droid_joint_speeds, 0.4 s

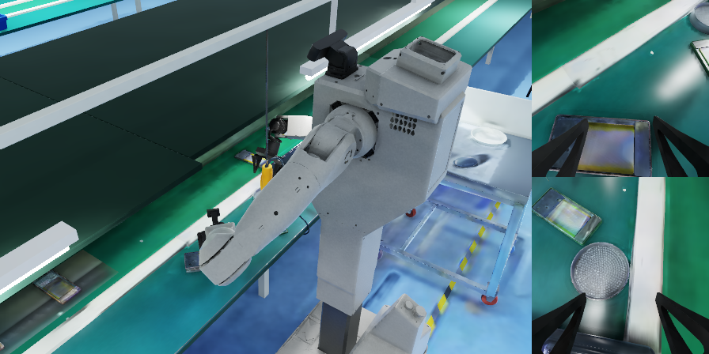R joints -17 -42 32 93 9 -15 76, 507 -184 87, -5 57 -82, 100 8 -1, 89. L joints 8 77 -56 -117 56 13 -7, 411 259 78, 54 -45 -71, -64 -77 0, 83. Camera -552 1298 1316, 48 -67 -56, -82 -58 0

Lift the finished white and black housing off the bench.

[0.00, 0.00, 0.00, 0.00, 0.00, 0.00, 0.00, 0.00, -0.11, -0.13, -0.06, -0.13, -0.08, -0.14, -0.31, 0.03]
